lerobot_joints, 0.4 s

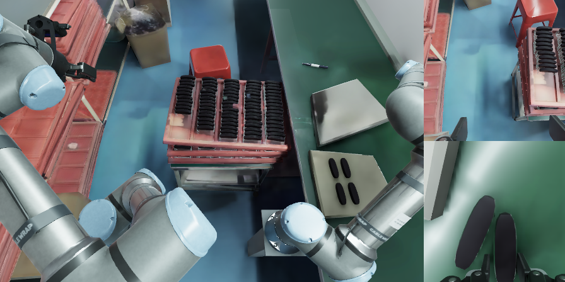R joints -133 -140 -63 -68 90 -80, 486 -936 22, 0 0 -100, 60 -80 0, 33. L joints -45 -54 -111 -86 71 41, 373 363 404, 45 -1 -89, -1 -100 1, 88. Camera -130 -41 936, 48 1 -88, 1 -100 -1
{"right_j1.pos": -132.8, "right_j2.pos": -139.7, "right_j3.pos": -62.5, "right_j4.pos": -68.0, "right_j5.pos": 89.8, "right_j6.pos": -79.8, "right_grip.pos": 38, "left_j1.pos": -45.3, "left_j2.pos": -53.9, "left_j3.pos": -110.6, "left_j4.pos": -86.2, "left_j5.pos": 71.1, "left_j6.pos": 41.4, "left_grip.pos": 100}

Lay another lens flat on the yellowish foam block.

{"right_j1.pos": -132.8, "right_j2.pos": -140.1, "right_j3.pos": -62.7, "right_j4.pos": -67.4, "right_j5.pos": 89.8, "right_j6.pos": -79.8, "right_grip.pos": 38, "left_j1.pos": -45.3, "left_j2.pos": -53.9, "left_j3.pos": -110.6, "left_j4.pos": -86.2, "left_j5.pos": 71.1, "left_j6.pos": 41.4, "left_grip.pos": 100}
